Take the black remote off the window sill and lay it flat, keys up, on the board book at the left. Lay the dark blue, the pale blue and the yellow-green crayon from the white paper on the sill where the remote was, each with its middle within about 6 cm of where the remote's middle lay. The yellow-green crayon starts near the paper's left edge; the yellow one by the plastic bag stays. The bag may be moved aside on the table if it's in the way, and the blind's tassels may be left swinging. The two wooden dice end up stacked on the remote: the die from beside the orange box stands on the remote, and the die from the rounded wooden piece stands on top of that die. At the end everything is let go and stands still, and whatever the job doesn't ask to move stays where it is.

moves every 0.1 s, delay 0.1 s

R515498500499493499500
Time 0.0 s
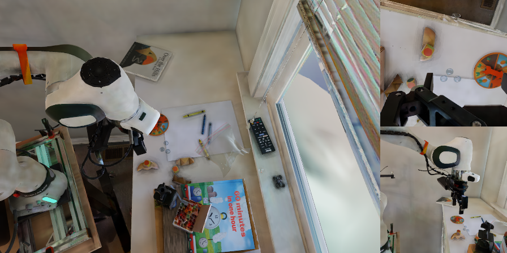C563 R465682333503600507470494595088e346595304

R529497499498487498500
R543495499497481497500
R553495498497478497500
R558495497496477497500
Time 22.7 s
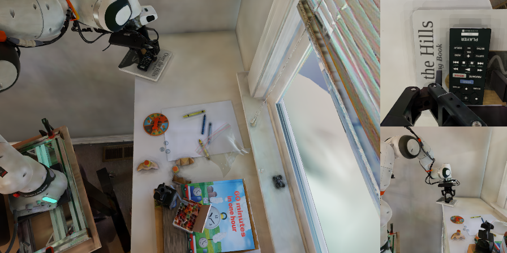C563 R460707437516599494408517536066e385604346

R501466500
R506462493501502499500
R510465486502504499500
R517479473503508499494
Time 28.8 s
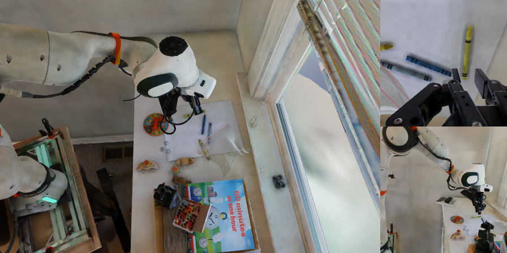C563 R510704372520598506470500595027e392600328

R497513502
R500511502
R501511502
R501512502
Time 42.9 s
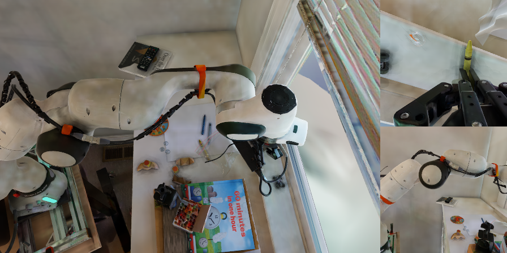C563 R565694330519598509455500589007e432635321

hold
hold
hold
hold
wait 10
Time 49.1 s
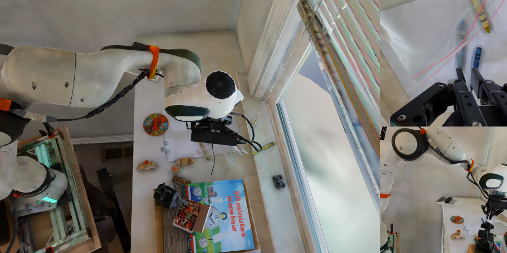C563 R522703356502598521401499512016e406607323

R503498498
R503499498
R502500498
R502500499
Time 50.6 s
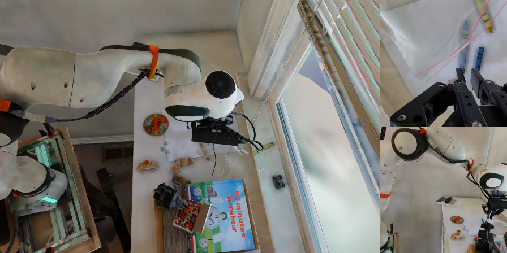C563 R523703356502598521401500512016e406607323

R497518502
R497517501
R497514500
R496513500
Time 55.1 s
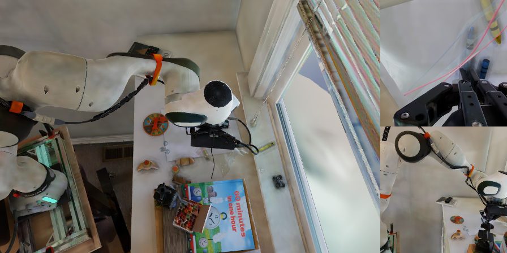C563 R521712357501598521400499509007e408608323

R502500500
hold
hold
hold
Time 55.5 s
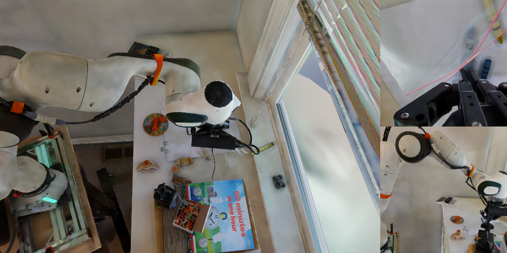C563 R522712357501598521400499509007e409609323

hold
R500497500
R500494500
R501493514
R503491527
R502484532
R502478532
R503469519
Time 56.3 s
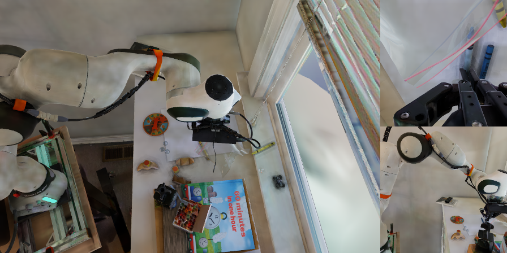C563 R523710362502598522400500509007e409609324

R504462505
R509463489498508500493
R512466478498515500493
R516471468498521500493
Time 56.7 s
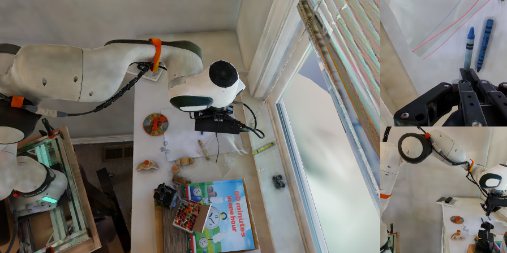C563 R525702365502597523401500512007e409609325

R517474464498523500493
R518475463498524501493
R519475463498525501493
R521476465498525501493
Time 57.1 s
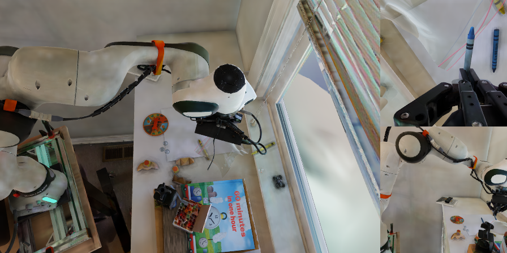C563 R532695355508597522406500533007e409609323

R524478466498525501493
R529482470497526501493
R534486472497527501493
R540491478497527501493
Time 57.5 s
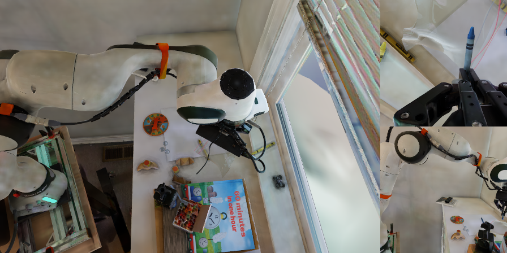C563 R539689346512597520417499556007e411611322

R544494482497527501493
R548497487497526501493
R550499490497526501493
R538499493497519501493
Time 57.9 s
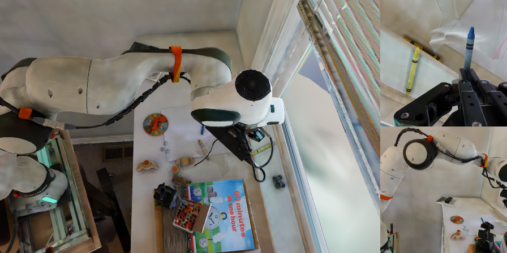C563 R550687341516597517434498575007e419617323

R536501494497517501493
R532502495497516500493
R531501494497516500493
R523500495497512500493
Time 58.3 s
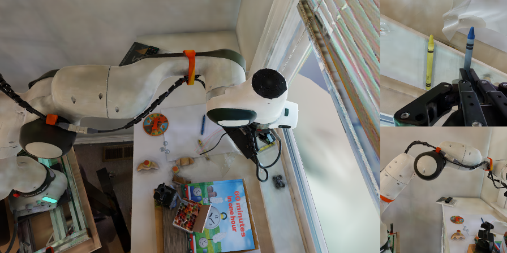C563 R559689340517598514448497585007e427627324

R519502495497508500493
R515504496497505499493
R513504496497503499493
R511504496497502500493
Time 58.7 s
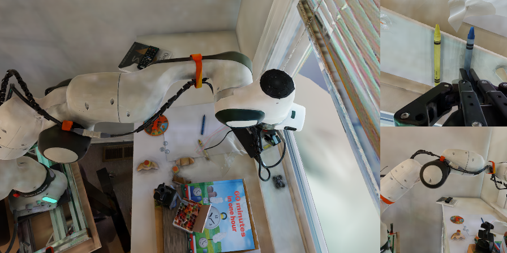C563 R564691340518598512453498588007e432635324

R509503496497502500493
R509503496497502500493
R509504497498502499493
R508503497498502499493
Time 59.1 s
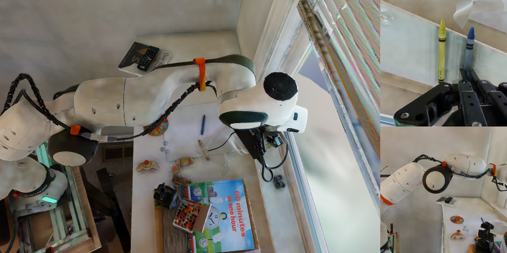C563 R567694340518598512453498588007e434640323

R505500498498503499493
R503500498498503500493
R502500498498502500493e503507500
R501500498
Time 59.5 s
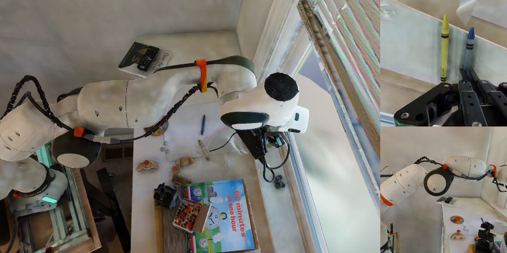C563 R568694340519598511453499588007e436642323

R501500497
R500500497
R500500498
hold
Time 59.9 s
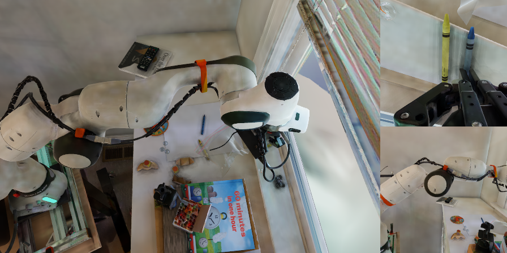C563 R569694339519598510454500589007e436643323

hold
hold
hold
hold
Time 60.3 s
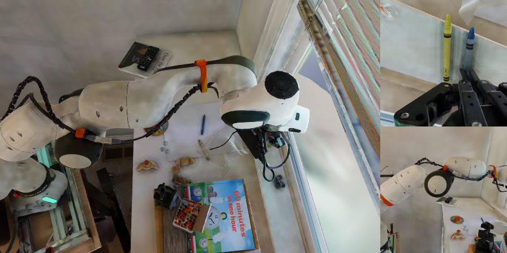C563 R569694339519598509455500589007e436643323

hold
hold
hold
hold
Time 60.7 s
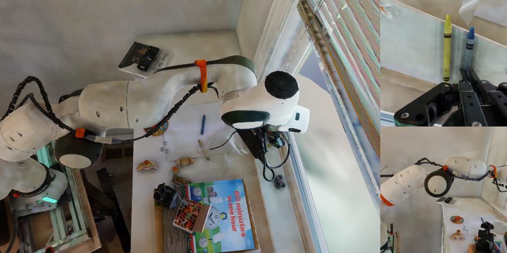C563 R569694339519598509455500589007e436643323

hold
hold
hold
hold
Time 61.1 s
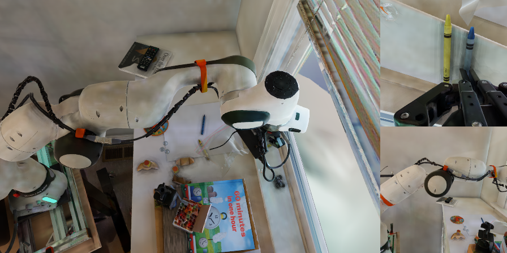C563 R569694339519598509455500589007e436643323

hold
hold
hold
hold
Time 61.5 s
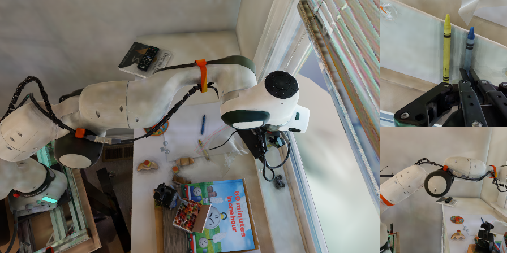C563 R569694339519598509455500589007e436643323

hold
hold
hold
hold
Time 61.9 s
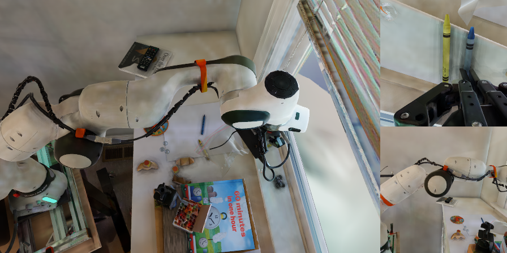C563 R569694339519598509455500589007e436643323

hold
hold
hold
hold
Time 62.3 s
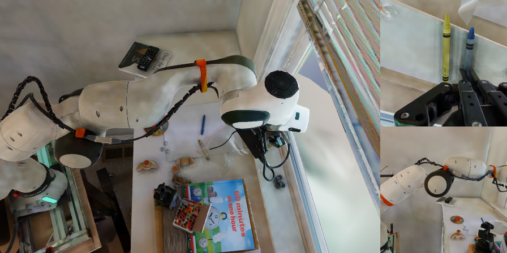C563 R569694339519598509455500589007e436643323

hold
hold
hold
hold
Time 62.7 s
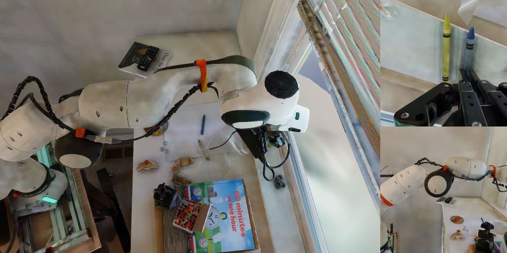C563 R569694339519598509455500589007e436643323

hold
hold
hold
hold
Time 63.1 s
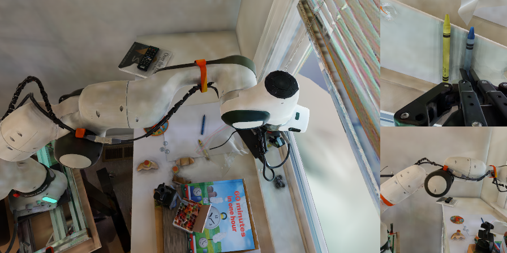C563 R569694339519598509455500589007e436643323

hold
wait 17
R500500500500500500514
R500500500500500500510
R500500500500500500510
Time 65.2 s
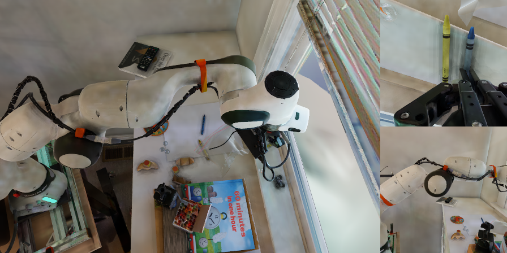C563 R568694339519598509455500589011e436643323

hold
hold
hold
hold
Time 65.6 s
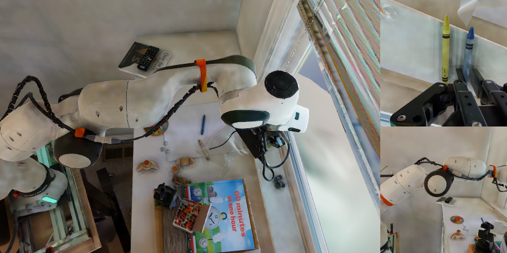C563 R568694339519598509455500589016e436643323

hold
hold
hold
hold
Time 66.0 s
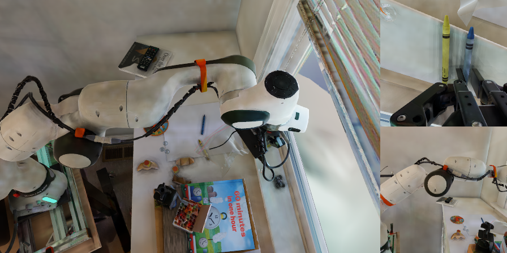C563 R568694339519598509455500589016e436643323

R494489500
R488479500
R476476500500494500500
R468474500500488499500
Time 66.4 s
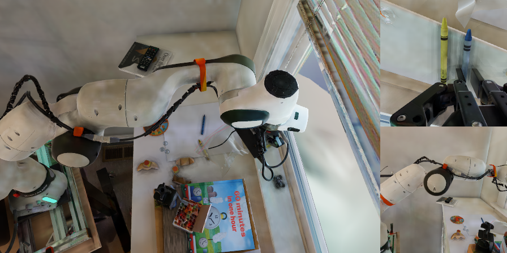C563 R567693339518598510454500589016e434640323

R459478500500484499500
R452483500500481499500
R447488503500480499500
R446491504500479499500
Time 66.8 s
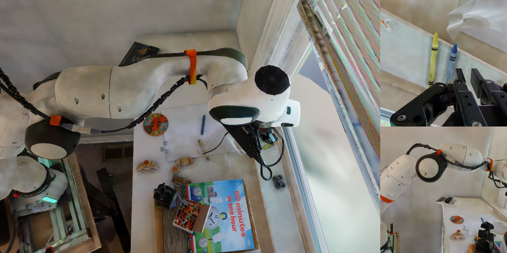C563 R558688340516598512442499582016e426626324

R447496509500478499500
R450499511500478498500
R456503516500478497500
R461507519500478496500
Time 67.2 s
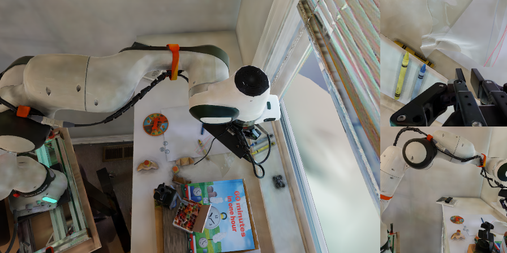C563 R543689343511598516426497568016e416614323

R467509522500479496500
R471511524500480496500
R475511524500480496505
R478511524500480496505
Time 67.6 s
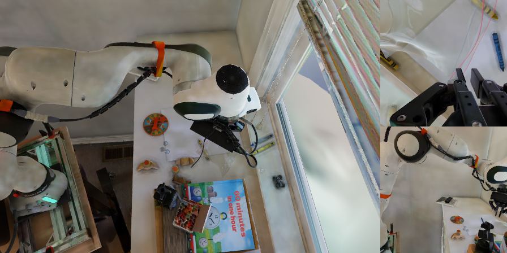C563 R531694351507598518414497550017e409609323

R481509522500482495505
R486506519500484495500
R490503515501487495500
R497497508501491495500
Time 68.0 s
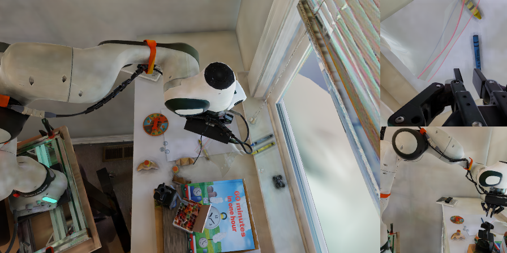C563 R522701359503598519406496534022e405607324

R500495506501493495500
R503494505501494495500
R504494505501494496500
R505494506501495496500
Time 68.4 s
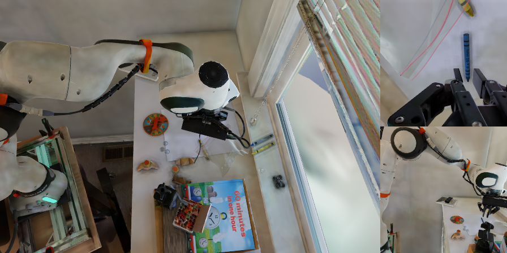C563 R518703362502598519404497526022e404606324

R506493505501495496500
R506493505501495495500
R506493505501496495500
R507493504501496495500
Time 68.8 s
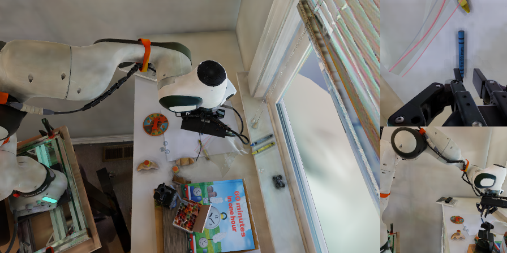C563 R516705364501598519402496521022e403605325

R508491502501498496500
R511490500501499496500
R512489498501499496500
R513488498501499495500
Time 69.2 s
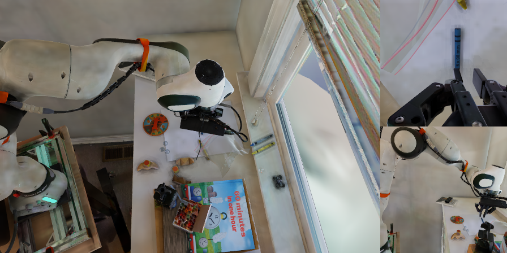C563 R515705365500598519402496519022e403605325

R513488498501500495500
R513488498501500496500
R511490498501500497500
R508493498
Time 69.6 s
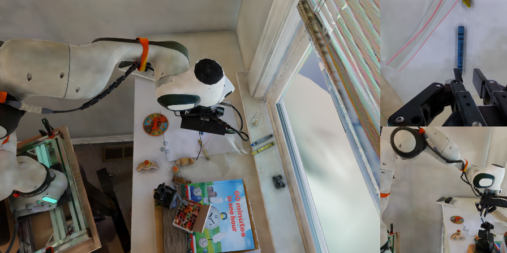C563 R516704365502598519402499518022e403605325

R507496498
R506499499
R504500500
R503501501
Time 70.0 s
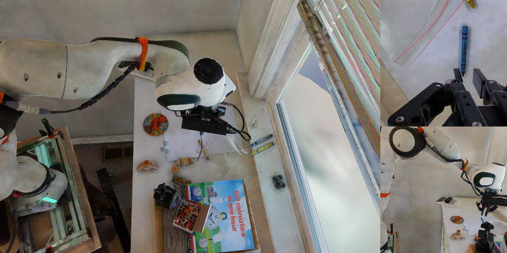C563 R518702364504598520402500518022e402605324

R502502502
R502503502
R501503502
R501502502
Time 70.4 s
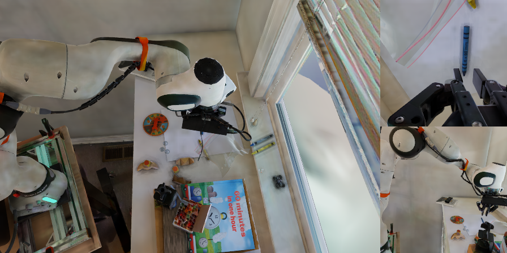C563 R518702364504598520402500518022e402605324

R500501502
hold
hold
R498499501
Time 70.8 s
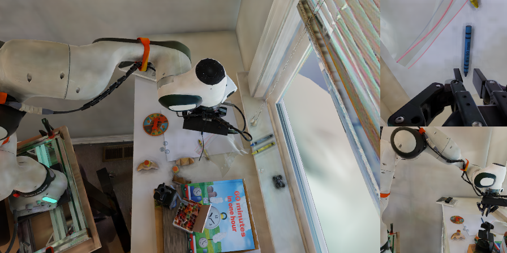C563 R519703364504598520402500519022e403605325

R498499501
R498500501
R498500500
hold
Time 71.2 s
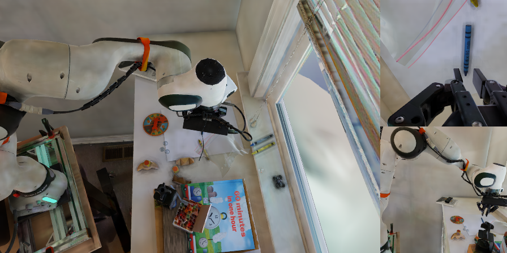C563 R519703365504598520402500519022e403605325

hold
hold
hold
hold
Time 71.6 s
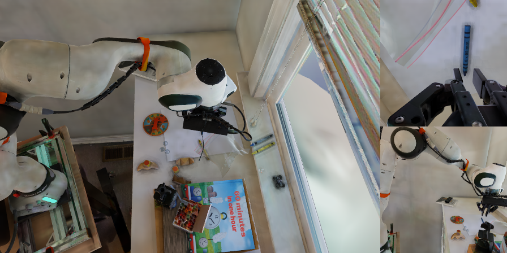C563 R518703365503598520402500518022e403605325

hold
R498507498500499500500
R496513496500498500500
R495518494500497500500
